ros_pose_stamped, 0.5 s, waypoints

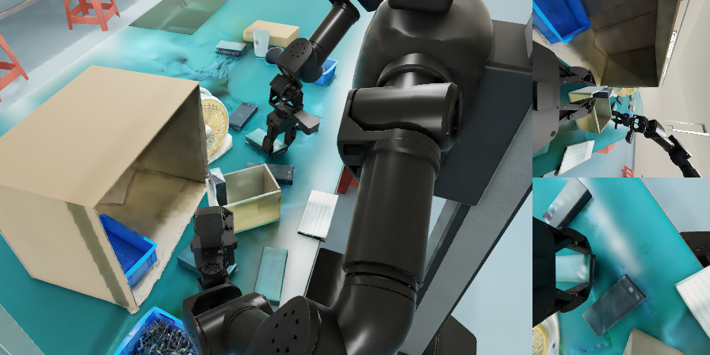R 353 -259 18, 10 -6 -99, 45 89 -1, 66. L 351 171 173, 47 -85 -24, -88 -48 0, 30. Camera 7 705 872, 27 -67 -69, -93 -38 0
right_pose: {position: {x: 0.3526, y: -0.2587, z: 0.0177}, orientation: {x: 0.231, y: 0.971, z: -0.018, w: 0.055}}
right_gripper: {position: 0.0663}
left_pose: {position: {x: 0.3506, y: 0.1714, z: 0.1729}, orientation: {x: 0.677, y: -0.402, z: 0.531, w: 0.313}}
left_gripper: {position: 0.0296}

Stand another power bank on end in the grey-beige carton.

right_pose: {position: {x: 0.3754, y: -0.2352, z: 0.0782}, orientation: {x: 0.373, y: 0.910, z: 0.067, w: -0.167}}
right_gripper: {position: 0.0467}
left_pose: {position: {x: 0.3506, y: 0.1714, z: 0.1729}, orientation: {x: 0.678, y: -0.401, z: 0.532, w: 0.312}}
